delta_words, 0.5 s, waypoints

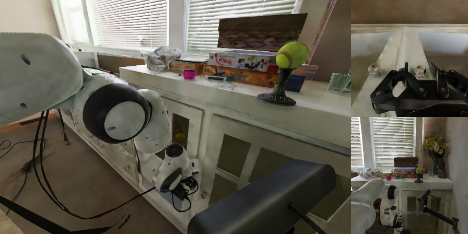R 83 686 534, 23 93 28, -77 0 63, 61. Camera 136, 1 46 89, 100 -3 0

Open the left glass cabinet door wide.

R left 4 up 1 near 1 tipnear 1 ccw 1 tipleft 1 close 61
